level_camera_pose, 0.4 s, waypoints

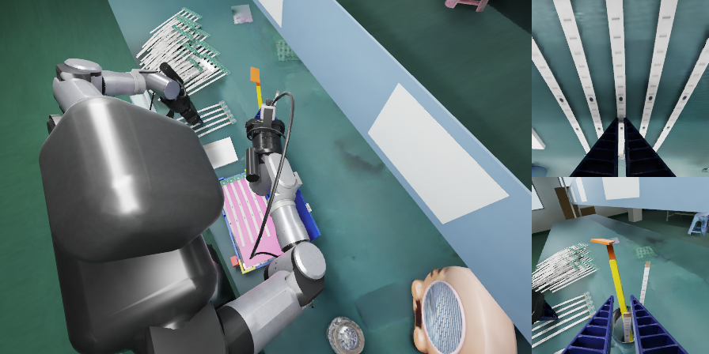R -4 713 581, -5 18 98, 99 11 4, 24. L -290 956 716, 23 97 12, -48 0 88, 9. Camera 969, 0 91 42, 100 0 0
R499678395495518598599511504024 L428739429523597512452500588009

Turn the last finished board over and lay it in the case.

R499676393495518598599511504025 L427739429523597512452500588000
